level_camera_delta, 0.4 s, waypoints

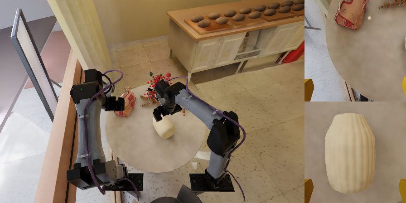R 59 648 431, -9 98 17, 88 0 47, 93. L -218 516 399, 0 89 45, 100 0 -1, 93. Camera 820, -2 77 63, 100 3 0

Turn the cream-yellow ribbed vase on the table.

R490502503500500500500
